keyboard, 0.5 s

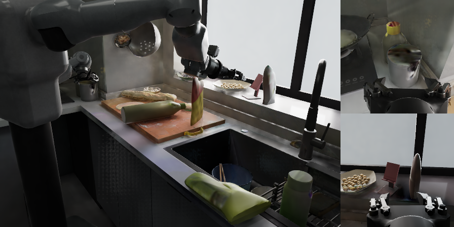R 304 297 1230, 69 37 62, 67 -2 -74, 62. L -488 422 1610, -20 58 79, 97 0 25, 89. Camera 553, 0 35 94, 100 0 0

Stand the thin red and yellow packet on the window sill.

R> a122 f16 s28 q12 z8
